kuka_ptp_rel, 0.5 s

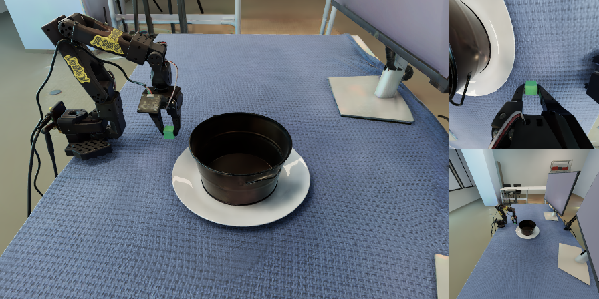R joints -3 -21 48 65 -7, 141 5 41, -1 -3 -100, -99 11 0, 18. Camera 263 -489 388, -2 78 -63, 100 2 -2

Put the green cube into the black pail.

PTP_REL {A1 -0.12, A2 -0.40, A3 -0.12, A4 0.21, A5 -0.55}
GRIP(0.0)
